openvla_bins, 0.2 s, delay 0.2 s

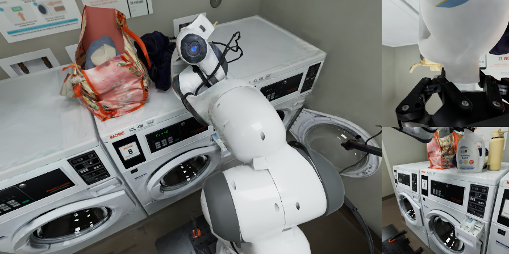R -18 -363 773, -7 -49 87, -100 6 -5, 57. Camera 642, 0 -63 -78

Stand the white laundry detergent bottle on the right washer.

140 113 114 128 134 136 50
